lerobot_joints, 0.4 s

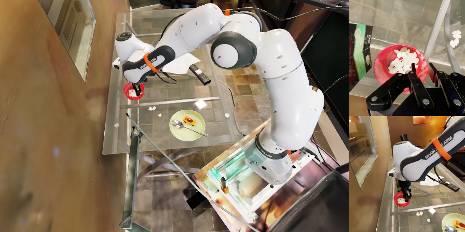R joints 19 41 10 -91 -8 132 -44, 620 318 69, -1 1 -100, -97 23 1, 30. Camera -49 527 898, 44 -29 -85, -56 -83 0
{"j1.pos": 18.8, "j2.pos": 41.3, "j3.pos": 9.6, "j4.pos": -91.4, "j5.pos": -8.3, "j6.pos": 132.2, "j7.pos": -44.4, "grip.pos": 35}

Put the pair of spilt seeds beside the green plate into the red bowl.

{"j1.pos": 16.6, "j2.pos": 29.9, "j3.pos": 12.5, "j4.pos": -112.3, "j5.pos": -10.4, "j6.pos": 141.1, "j7.pos": -55.3, "grip.pos": 35}
